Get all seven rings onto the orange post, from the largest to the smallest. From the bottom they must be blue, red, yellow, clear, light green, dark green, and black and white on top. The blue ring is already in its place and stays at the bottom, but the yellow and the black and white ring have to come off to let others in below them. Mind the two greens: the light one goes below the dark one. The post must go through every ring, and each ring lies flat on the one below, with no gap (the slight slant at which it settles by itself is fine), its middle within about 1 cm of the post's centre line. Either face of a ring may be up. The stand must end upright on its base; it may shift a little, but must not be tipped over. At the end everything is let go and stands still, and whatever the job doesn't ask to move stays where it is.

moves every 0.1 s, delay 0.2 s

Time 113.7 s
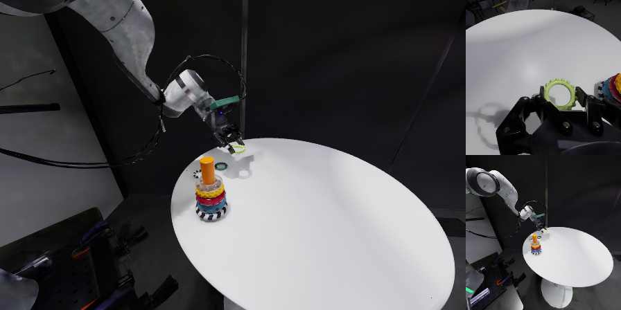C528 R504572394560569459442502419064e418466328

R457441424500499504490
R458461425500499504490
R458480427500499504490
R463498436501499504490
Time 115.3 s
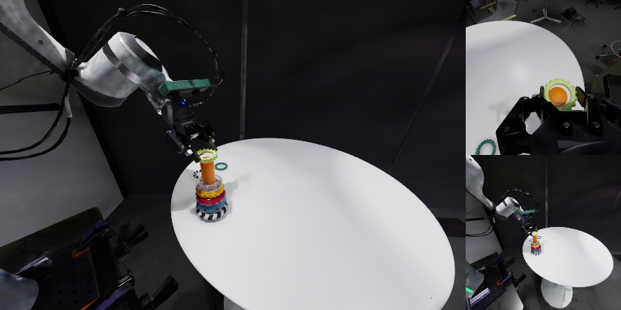C528 R482556350557570458441500419064e392441295

hold
hold
hold
hold
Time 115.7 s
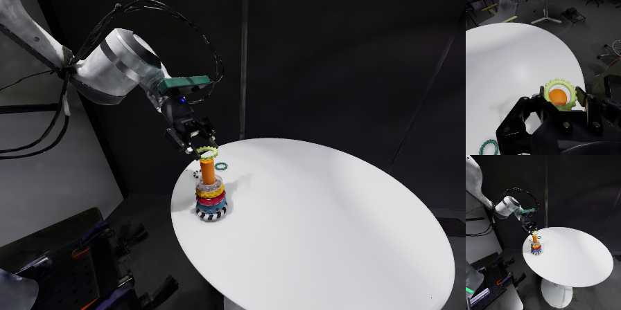C528 R483555350558570459441501419064e391441294

hold
R500506501
R500511501
R500517500
R501520501
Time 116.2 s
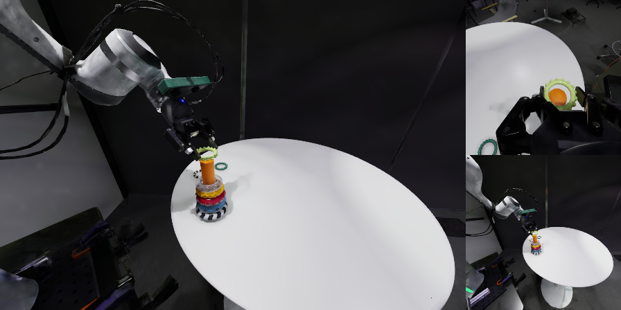C528 R482555350558570459442500419064e391441294

R502529501
R503536502
R504541502
R504544501
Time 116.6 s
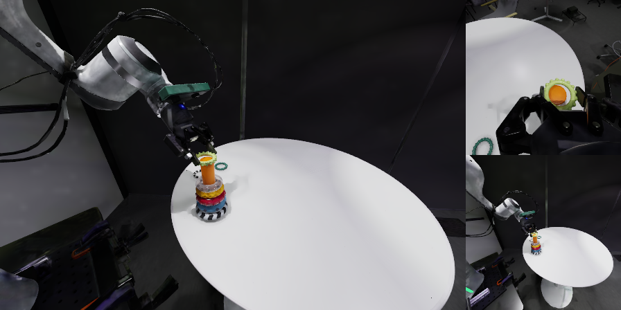C528 R482559350557571459443499418064e393441296

R504539502
R503533502
R503521503501502498490
R504512504501502498490
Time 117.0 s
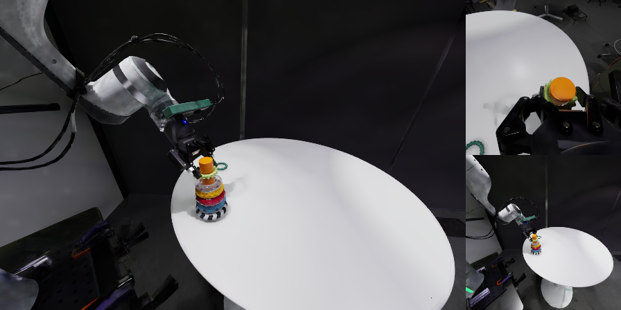C528 R482570349557571459443498418064e398443300

R505506504502502498490
R505504505502502498490
R505503504501502498490
R505503504501502498490
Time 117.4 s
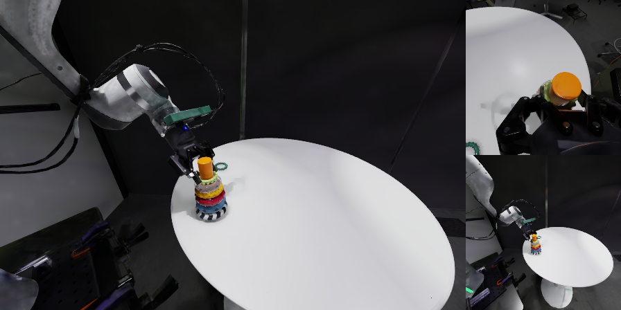C528 R481573349557571459443498418064e400444302

R505503504
R504503503
R503503502
R502502501
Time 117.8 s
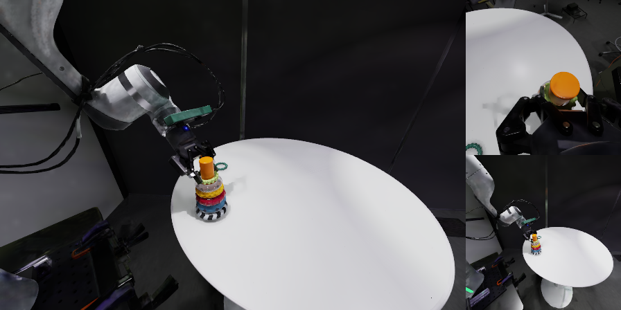C528 R482574349557571459442500419064e401444302

hold
hold
R500497499
R499497498
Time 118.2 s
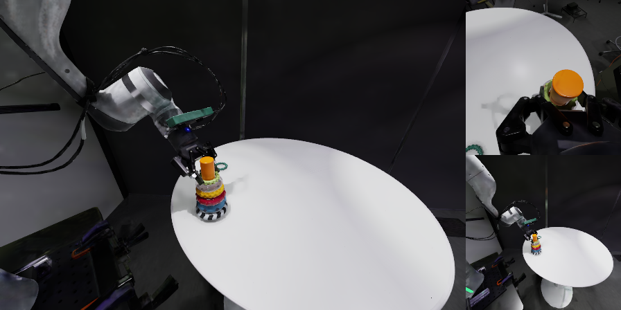C528 R483575350557571459442500419064e402445304

R499497498
R499497498
R499497499
R499498499
R499498499
R499498500
R499498500
R499498500
R499498500
R499498500
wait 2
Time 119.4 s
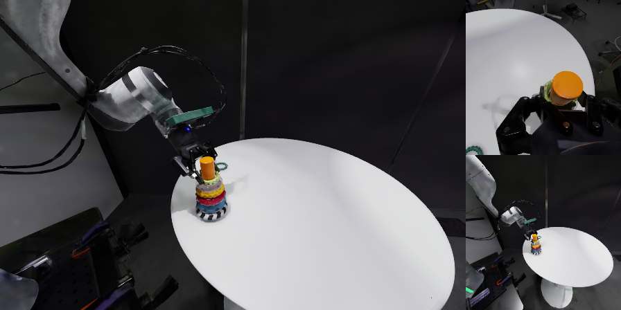C528 R483574350557571459441500419064e402445304

R498500500
R498501499500499500524
R498501499500500500524
R498501499500500500524
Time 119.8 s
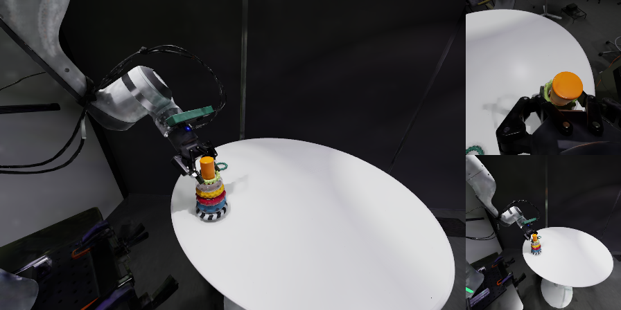C528 R483574350557571459441500419064e402445303

R498501499500500500522
R499501499500500500512
hold
hold
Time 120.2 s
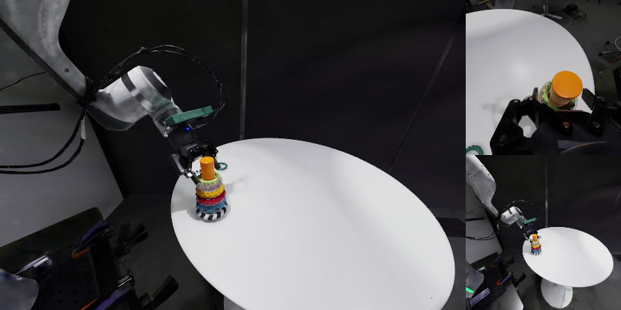C528 R483574350557571459441500419087e401445303

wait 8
R487494509
R475489518
R468491538
R465496554
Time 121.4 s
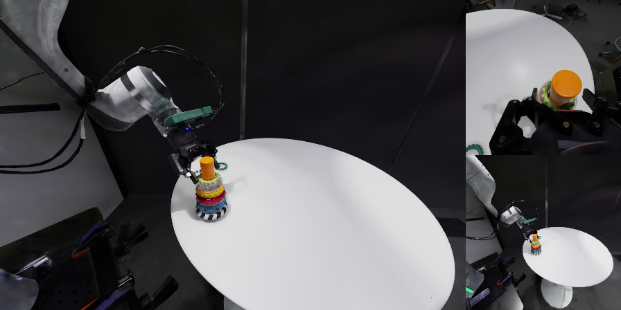C528 R482574351558571459442500418088e401445304

R479512572
R494529583500503502500
R507546590499504503500
R513558593499505504500
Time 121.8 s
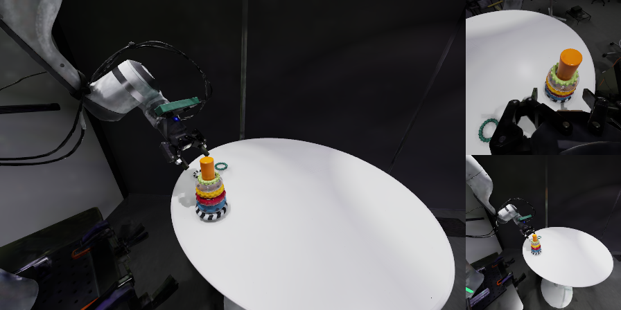C528 R473570366561569462445503417088e399446308

R515563595498506505500
R516563596498506504500
R514558589498505504500
R512554582498505504500
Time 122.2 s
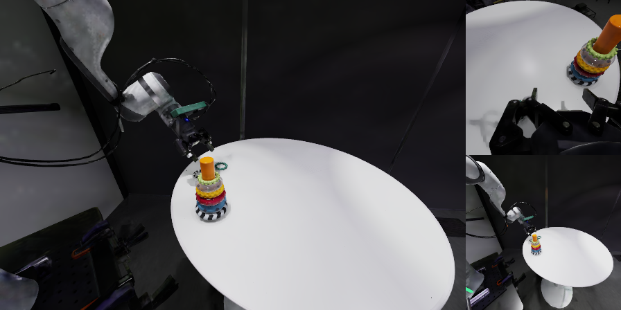C528 R475580391561570462445503416088e409458325

R510545564498504504500
R509538550498504504500
R507529530498503504500
R506521516497503505500
